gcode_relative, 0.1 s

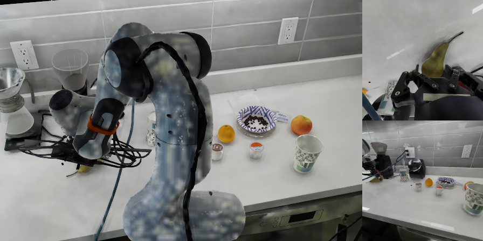R 442 302 25, 30 -8 -95, 26 96 0, 85. Camera -456 9 962, 76 0 -65, 0 -100 0

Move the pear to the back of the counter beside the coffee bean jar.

G91 G1 X-0.3 Y-0.4 Z0.2 A-0.2 B0.2 C0.0 S44.6
